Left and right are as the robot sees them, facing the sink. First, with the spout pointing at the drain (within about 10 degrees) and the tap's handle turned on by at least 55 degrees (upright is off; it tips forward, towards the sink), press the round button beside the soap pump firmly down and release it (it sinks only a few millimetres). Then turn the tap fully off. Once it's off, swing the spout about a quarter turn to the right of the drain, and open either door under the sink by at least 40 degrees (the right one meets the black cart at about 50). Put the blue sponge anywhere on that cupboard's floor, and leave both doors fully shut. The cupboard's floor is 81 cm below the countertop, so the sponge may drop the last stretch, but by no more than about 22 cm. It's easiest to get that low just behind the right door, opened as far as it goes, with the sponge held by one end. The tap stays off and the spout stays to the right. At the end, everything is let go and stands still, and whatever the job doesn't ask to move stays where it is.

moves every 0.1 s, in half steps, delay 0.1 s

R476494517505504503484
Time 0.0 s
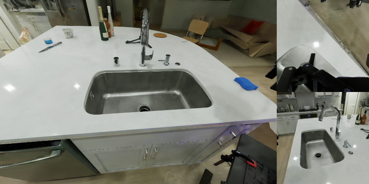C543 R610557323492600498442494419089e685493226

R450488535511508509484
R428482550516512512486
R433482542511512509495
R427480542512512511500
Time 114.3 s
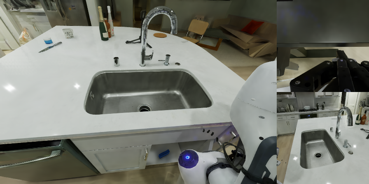C543 R584681246541582461430501429000e605524299

R481524509505500507500
R477514511505500509500
R476508515505500509500
R470506518508502511500
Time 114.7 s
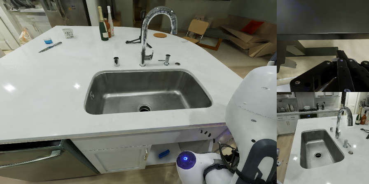C543 R582684247540583461429501429000e603527299

R467506523510504513500
R454504533517508518500
R445504542519512520500
R435500555525514523500
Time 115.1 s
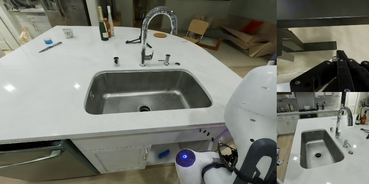C543 R577685249535586463426501432000e602526299

R426496567530516526500e490464455
R438494559527514522500
R438490563529514522500
R439488567529516520500
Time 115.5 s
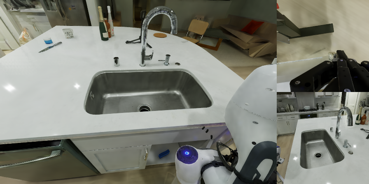C543 R567687257523592470420501439000e600524295

R448488560525514519500
R447486566527514518500
R445486572529516520500
R454488563527512518500
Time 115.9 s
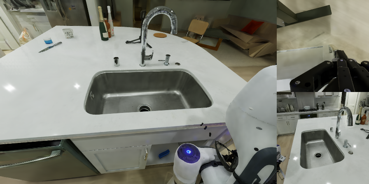C543 R559687266514597480415501447000e597522289

R453486567529514518500
R451486569529516518500
R458486560526514515500
R457486567528514514500
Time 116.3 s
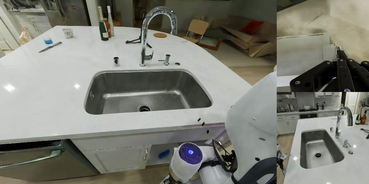C543 R551687277505600493411502455000e593521280

R457488571529516516500
R464490562526514515500
R467494567528516514500
R470500573528518512500
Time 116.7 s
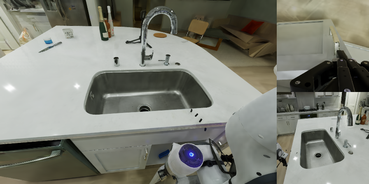C543 R544685287499600508407502464000e589521269

R477508564524516511500
R475512570526518511500e462546418
R476514578530518510500
R479514582532518510500
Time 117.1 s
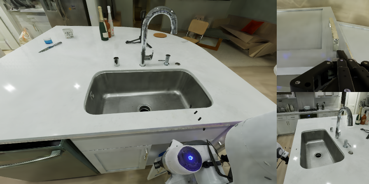C543 R539683298495597522403501474000e585524257

R481516579531512508500
R490516558521508505500
R495518553519508503500
R501516550515508504500
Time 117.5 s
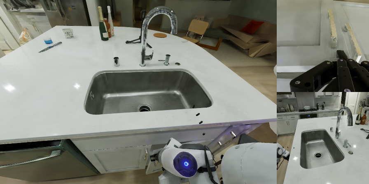C543 R535683307494593536402501482000e581531245

R506514542512506502500
R507514537510506503500
R509514535508504501500
R510514529506502501500
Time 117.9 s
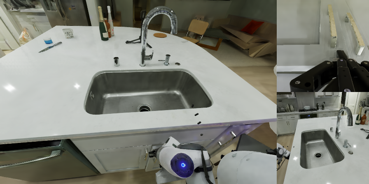C543 R534683312494590542401500486000e579535242

R512514527
R512514527504502499500
R511514525
R513514524504502499500
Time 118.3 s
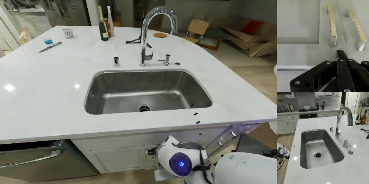C543 R533683315494589545401500487000e579537241

R513514524
R515514524
R515514518
R516514514
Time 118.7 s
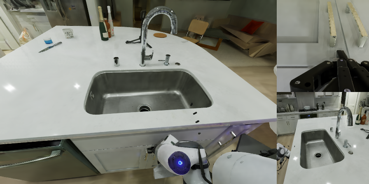C543 R532683318494589546401500488000e578538241

R518514512
R518514512
R518514512
R518514512
R516512512
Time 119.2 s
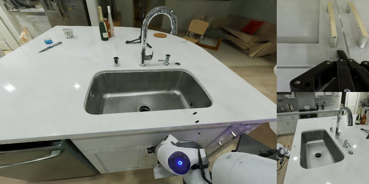C543 R533684318494588546401500487000e578538241

R512508511
R510506511
R508504511
R508502511
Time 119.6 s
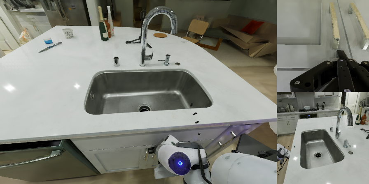C543 R534685318495588546401501487000e578539241

R506502511
R506500511
R505500509
R505498509
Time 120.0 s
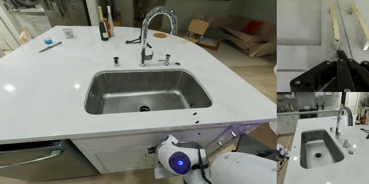C543 R534685318494589546401500487000e578539241

R505498509
R505498509
R505498509
R506498511
R505498509
R510488483502502500540
R514476456502502500540
R514470442502502500540
R514448411500498500540
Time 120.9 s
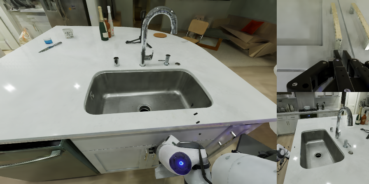C543 R535685318495588547401500488016e578539240

R517428389496498499540
R520402382492496499540
R526384383488498498540
R533374388485498496535
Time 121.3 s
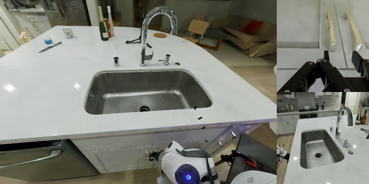C543 R534678308493588547401499486050e582533231

R538370392483498494526
R536402412485496494517
R535436431487494492509
R532466451489494491500
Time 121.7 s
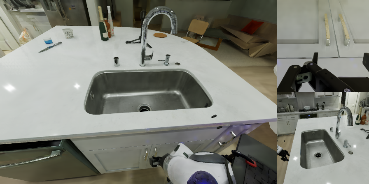C543 R535663298492589544401497487080e591519227

R526482466493494491500
R520488473495494493500
R515488474495492493500
R511488474495494495500
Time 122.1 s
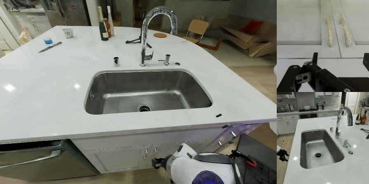C543 R538661296493590542401499487080e594515228

R507488477495496497500
R504492483
R503496492
hold
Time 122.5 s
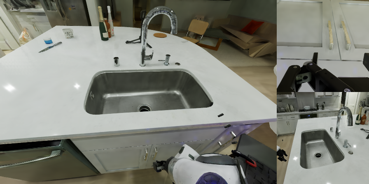C543 R539660292494591540401501485080e597512229

R499504504
R497504505
R497504505
R497504505
R497504505
R497504505
R497504505
R497504505
R497504505
R497504505
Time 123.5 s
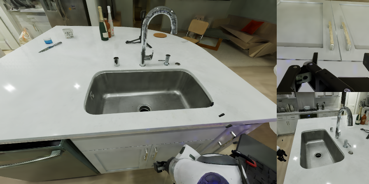C543 R539660292495592540401501485080e597511229

R495502505
R494502503
R494500503
hold
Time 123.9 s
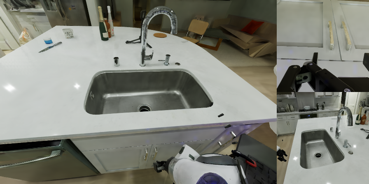C543 R539660292495591540401501484080e597512229

hold
hold
hold
hold
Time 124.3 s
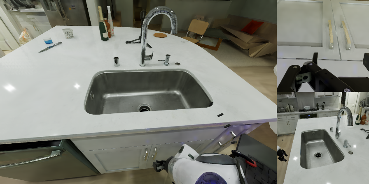C543 R539660293495591540401501485080e596512229

done
